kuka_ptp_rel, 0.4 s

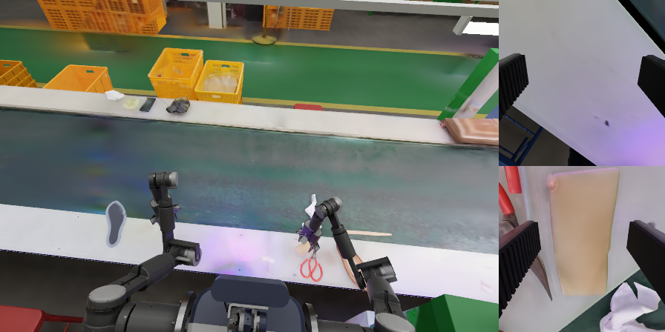R joints -52 73 64 -100 36 126 -98, 444 -262 85, -1 0 -100, 73 69 -1, 62. L joints -130 -104 90 -104 23 145 -32, 458 424 179, -3 4 -100, 67 -74 -5, 75. Camera -84 0 1301, 64 4 -77, 9 -100 2

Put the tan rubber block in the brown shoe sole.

R: PTP_REL {A1 -4.02, A2 0.33, A3 9.11, A4 7.31, A5 1.84, A6 -1.55, A7 -8.80}
R: GRIP(65.8)
